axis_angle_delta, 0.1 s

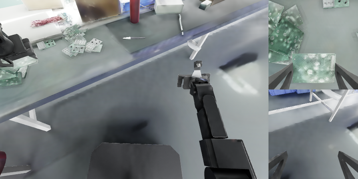R 607 -269 -82, 83 -10 -55, -2 -99 15, 99. L 528 454 88, 29 17 -94, 52 -85 1, 77. Base. Camera 216 26 437, 50 0 -87, 3 -100 2

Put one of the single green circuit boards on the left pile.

right position: 0.0 0.0 0.0; gripper: 9.9
left position: -4.6 1.9 0.1; rotation: -0.07 -0.15 -0.99 8.0; gripper: 6.7
base: 0.0 0.0 0.0
